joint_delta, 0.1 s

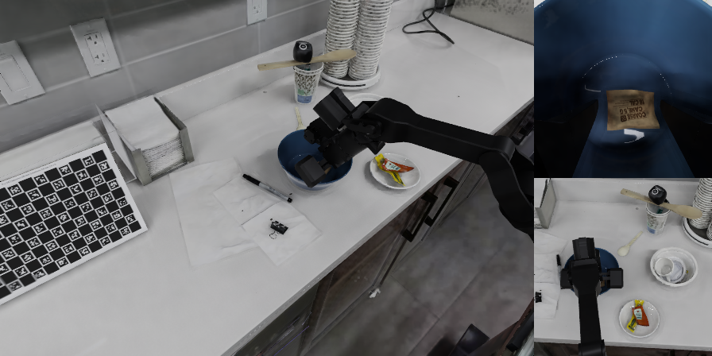R joints 13 139 132 -53 5 7, 578 115 27, 50 3 -87, 7 -100 1, 72. Camera 210 570 605, 53 -43 -74, -62 -78 1

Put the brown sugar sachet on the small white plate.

R500507511481499501499
